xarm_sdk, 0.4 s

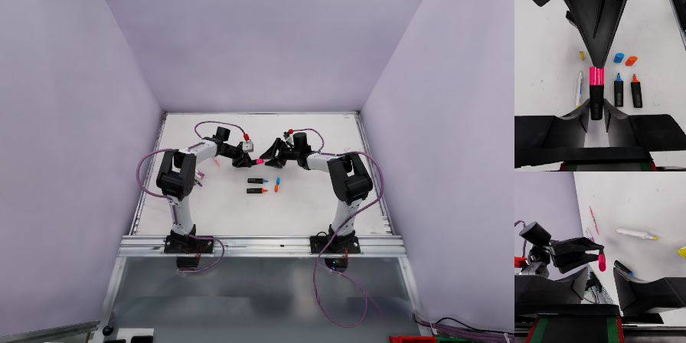R 366 -19 108, 32 84 -43, -5 -44 -90, 55. L 368 55 80, -1 -86 -51, -100 0 1, 26. Camera -170 9 975, 48 1 -88, 0 -100 -1
right.set_servo_cartesian([366.5, -18.7, 108.1, -115.6, -5.7, -18.2])
right.set_gripper_position(532)
left.set_servo_cartesian([368.1, 54.8, 79.6, 178.6, -59.0, -88.7])
left.set_gripper_position(250)

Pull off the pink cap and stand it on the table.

right.set_servo_cartesian([367.8, -4.0, 105.8, -114.7, -7.0, -18.2])
right.set_gripper_position(539)
left.set_servo_cartesian([366.6, 53.0, 82.2, 178.4, -59.9, -89.1])
left.set_gripper_position(147)
